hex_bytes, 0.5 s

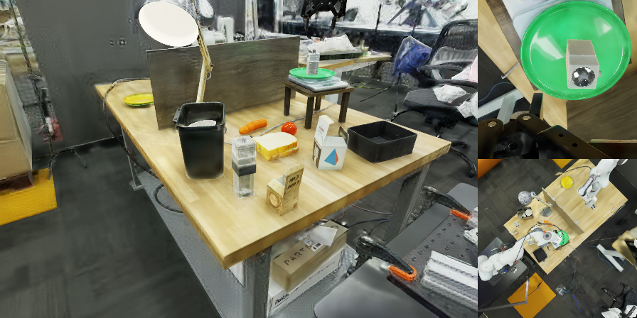R 284 97 1100, 0 97 26, -100 0 -2, 88. Camera 441, -1 49 87, 100 1 0

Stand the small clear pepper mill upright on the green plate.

done
